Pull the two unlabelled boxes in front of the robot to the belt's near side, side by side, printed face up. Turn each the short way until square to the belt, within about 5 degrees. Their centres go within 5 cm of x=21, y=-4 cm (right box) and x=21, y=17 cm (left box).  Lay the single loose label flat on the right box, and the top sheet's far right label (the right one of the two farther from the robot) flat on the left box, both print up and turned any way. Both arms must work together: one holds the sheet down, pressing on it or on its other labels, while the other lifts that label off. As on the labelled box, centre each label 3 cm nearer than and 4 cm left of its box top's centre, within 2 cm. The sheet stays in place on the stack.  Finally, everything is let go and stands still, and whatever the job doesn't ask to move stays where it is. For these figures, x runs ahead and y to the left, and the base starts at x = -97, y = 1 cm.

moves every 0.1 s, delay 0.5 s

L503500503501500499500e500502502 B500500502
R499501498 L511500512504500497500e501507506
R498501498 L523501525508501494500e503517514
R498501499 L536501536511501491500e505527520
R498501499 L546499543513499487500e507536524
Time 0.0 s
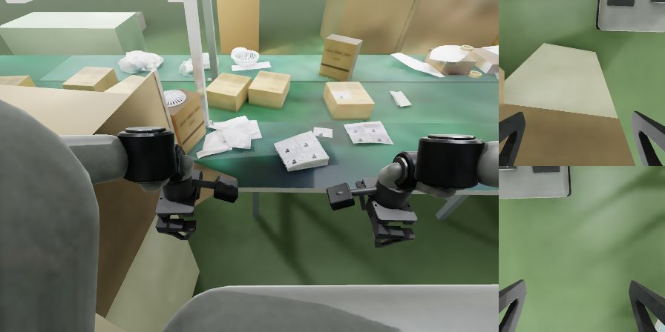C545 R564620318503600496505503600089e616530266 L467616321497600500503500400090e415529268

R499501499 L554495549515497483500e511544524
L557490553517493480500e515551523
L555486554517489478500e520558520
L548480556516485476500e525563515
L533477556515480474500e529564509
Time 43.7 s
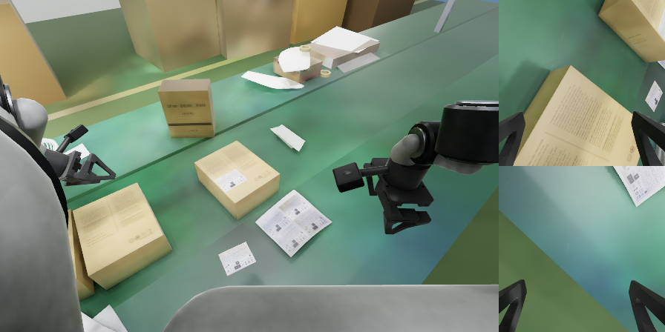C545 R562603318503600496504504600089e614519263 L402621358561575526579447468090e432532297

L498495503
L499496502
L499497501
L499498501
hold
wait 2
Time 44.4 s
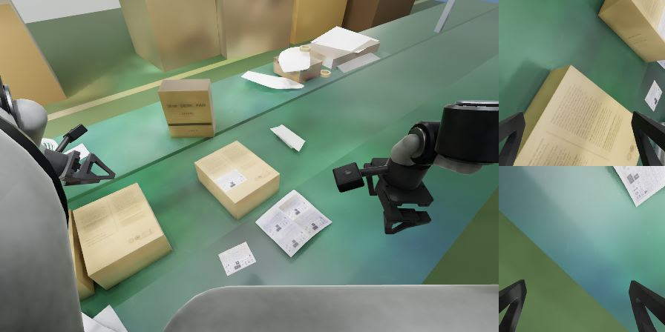C545 R562603318503600496504504600089e614519263 L402621358561575526579447468090e432532297

hold
L499499500e499499500
L494501500500498500500e498503499
L485504499499495501500e495509497
L478508497499493501500e492515495
L472510495499491502500e490519493
L466511491498490503500e489523491
L461511489498489504500e488526488
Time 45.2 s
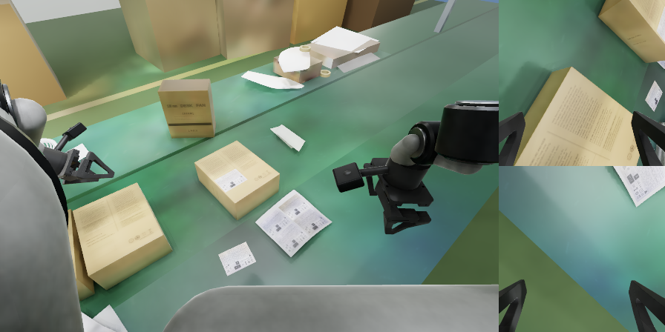C545 R562603318503600496504504600089e614519263 L401620359560575527579448468090e431534297

L459510487498488504500e487529485
L458510482498487505500e487529482
L458509478497487506500e487528479
L458505477497487507500e488531476
L461502475497489507500e489532473
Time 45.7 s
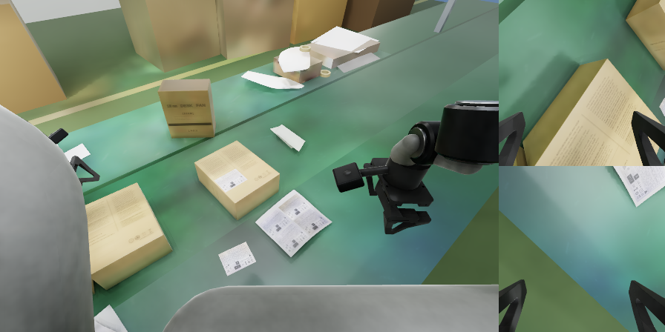C545 R562603318503600496504504600089e614519263 L384624356551579535586451484090e426545292

L467501472496490507500e490528471
L474500473497491507500e491527469
L480500473497493508500e493525469
L487500473495494507500e494520470
R500498500 L494497475495495507500e494516470
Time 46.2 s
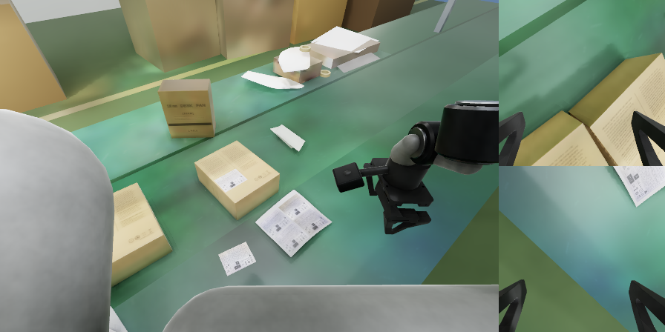C545 R562603318503600496504504600089e614519263 L366626348536584541591459503090e420558282

L498494479496497507500e494514470
L502495480496498507500e495511472
L507499481495499505500e497510475
L510500484495500505500e497507478
L510499487496500504500e497505481
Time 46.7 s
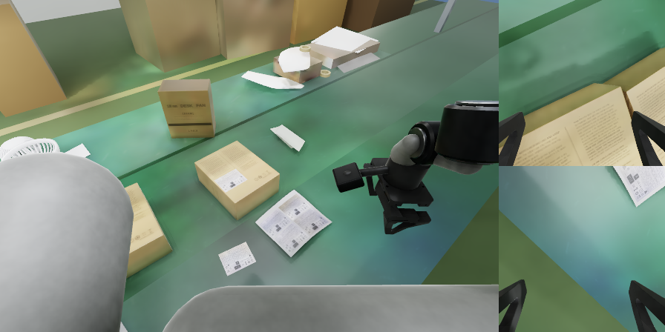C545 R562603318503600496504504600089e614519263 L359624336522589540594470516090e416570268

L509498489497500503500e498503485
L506499491498500502500e499502489
L504500495e499501493
L500499497e499500497
L498498499
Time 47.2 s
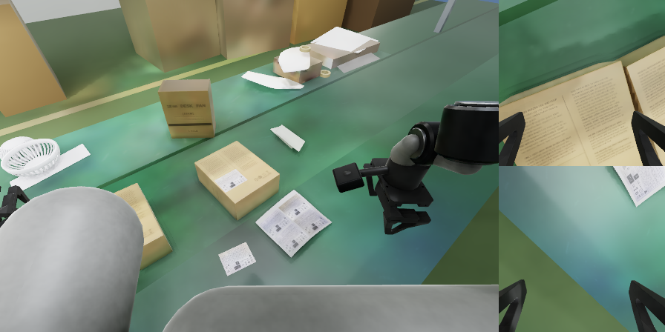C545 R562604318503600496504504600089e614519263 L363622329514593534596479519090e415575256

L497497500
L498497500
L498498499
L498498499
L499498500
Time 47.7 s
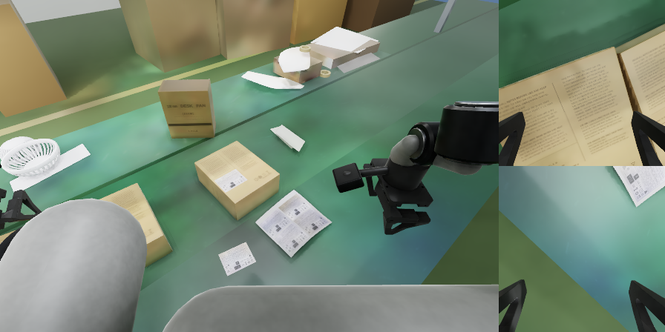C545 R562604318503600496504504600089e614519263 L365622327513594532596480519090e414576252

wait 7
L496506509499506499500
L492512519500511497500
L491513523501513495500
L492509524502512495500
L497503517502507497500
L500505510502502498500e499488511
L500512505501502499500e500492508
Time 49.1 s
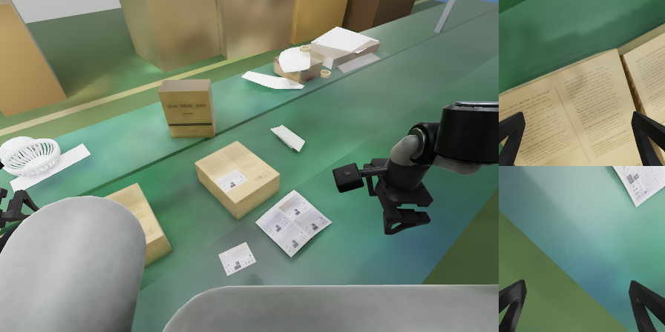C545 R562604318503600496504504600089e614519263 L362627330517594529597479509090e414573257

L500510501
L501508500
L502508501
L502511499
L502508498
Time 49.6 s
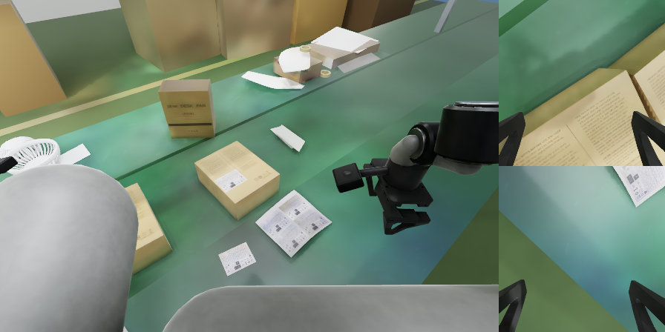C545 R562604318503600496504504600089e614519263 L361632336524593528597475500090e414568266

L502505499
L501505500
L501506500
L502507499
L502505500
